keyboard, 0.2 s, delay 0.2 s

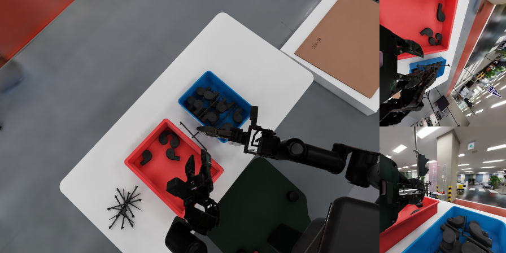R 23 908 202, -95 19 25, 19 98 0, 3. L 14 902 107, -2 54 84, 72 -57 39, 46. Camera 1098, -2 97 23, 100 2 0

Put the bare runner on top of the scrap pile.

R> x3 L> d1 f7 w15 x23
